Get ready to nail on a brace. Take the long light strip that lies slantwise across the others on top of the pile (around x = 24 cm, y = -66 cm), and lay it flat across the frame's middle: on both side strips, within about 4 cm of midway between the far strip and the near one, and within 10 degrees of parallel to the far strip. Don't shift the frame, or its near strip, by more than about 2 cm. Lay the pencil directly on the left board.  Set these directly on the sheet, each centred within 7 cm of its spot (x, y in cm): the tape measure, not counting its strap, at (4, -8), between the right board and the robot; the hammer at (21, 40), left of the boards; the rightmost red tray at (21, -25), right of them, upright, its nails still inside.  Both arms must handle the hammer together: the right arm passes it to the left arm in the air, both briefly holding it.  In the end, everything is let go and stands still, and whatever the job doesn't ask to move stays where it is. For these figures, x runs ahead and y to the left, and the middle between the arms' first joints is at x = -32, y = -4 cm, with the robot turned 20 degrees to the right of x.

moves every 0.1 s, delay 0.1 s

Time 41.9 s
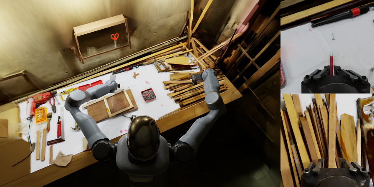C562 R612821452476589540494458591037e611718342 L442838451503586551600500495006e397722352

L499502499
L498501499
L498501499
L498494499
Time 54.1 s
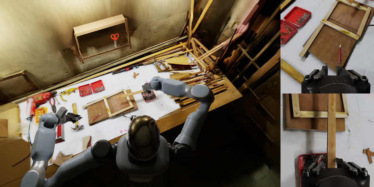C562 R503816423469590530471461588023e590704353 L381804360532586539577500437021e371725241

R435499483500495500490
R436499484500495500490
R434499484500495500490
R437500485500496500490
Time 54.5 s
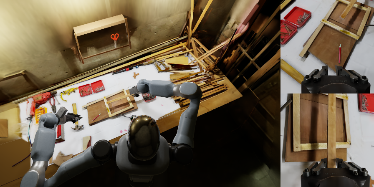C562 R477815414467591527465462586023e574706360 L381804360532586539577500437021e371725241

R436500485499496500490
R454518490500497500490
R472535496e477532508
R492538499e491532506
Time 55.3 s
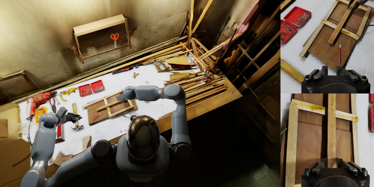C562 R455830408467591525461463584023e557719364 L381804360532586539577500437021e371725241

R499502501
hold
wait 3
R499500500500499501514
R499500500500499500511
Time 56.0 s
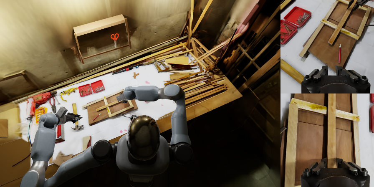C562 R454831408466591525461462584023e556720365 L381804360532586539577500437021e371725241

R501500500500500500509
hold
hold
hold
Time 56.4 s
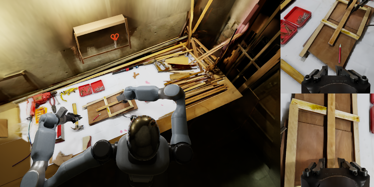C562 R454831408466591525461462584033e557719364 L381804360532586539577500437021e371725241

hold
R502494498
R504488497
R512472493
R518461488
R530455488497503504500
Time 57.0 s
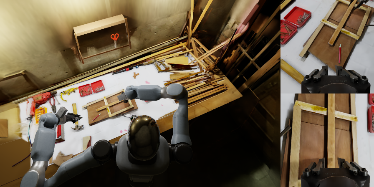C562 R458823406466591525461462584033e562715363 L381804360532586539577500437021e371725241

R538456486495505509500
R543462490495506510500
R538467488495505509500
R525477490496503506500
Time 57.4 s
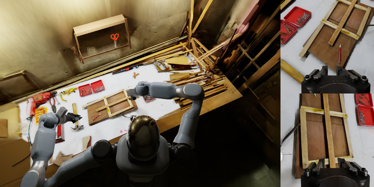C562 R474807403458588522472464589033e583707357 L381804360532586539577500437021e371725241

R516485494498502504500e517484487
R505494495e504487494
R504498500
hold
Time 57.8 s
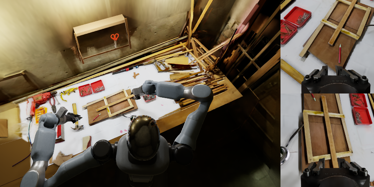C562 R479802402455587521476466591033e591703353 L381804360532586539577500437021e371725241

hold
hold
hold
hold
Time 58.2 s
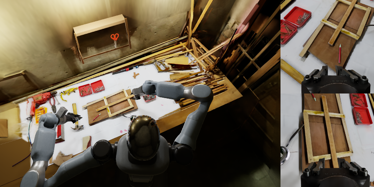C562 R479802402455587521476466591033e591703353 L381804360532586539577500437021e371725241

hold
hold
hold
hold
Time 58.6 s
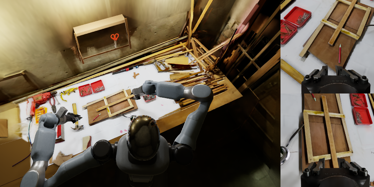C562 R479802402455587521476466591033e591703353 L381804360532586539577500437021e371725241

hold
hold
hold
hold
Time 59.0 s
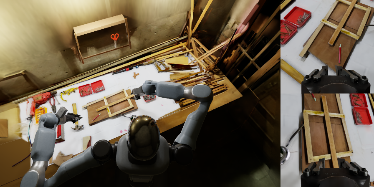C562 R479802402455587521476466591033e591703353 L381804360532586539577500437021e371725241

done
